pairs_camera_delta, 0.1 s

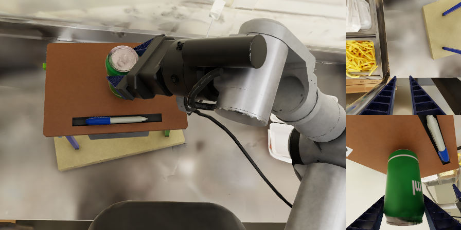R -100 -94 543, -66 -11 74, -51 79 -34, 66. L -451 14 537, -14 15 98, 99 6 14, 27. Camera 878, 14 -32 -94

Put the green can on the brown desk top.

R: position x=-2 y=-2 z=-4 rotation rx=+0.3 ry=-0.5 rz=+0.0 grip=-40 | L: position x=+0 y=+0 z=+0 grip=+1
